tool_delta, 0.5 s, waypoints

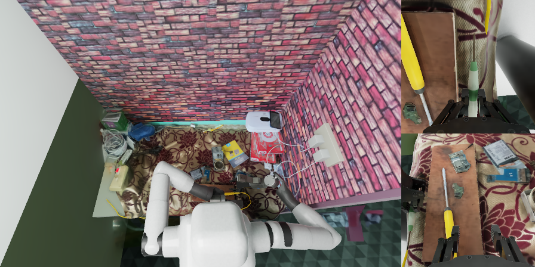R 175 1188 227, -77 63 6, 7 0 100, 43. L 99 1256 112, 11 99 0, -5 1 -100, 12. Camera 1285, -2 89 45, 100 2 0

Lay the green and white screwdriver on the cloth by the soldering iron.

R500500500500500500501 L501502516500500500488
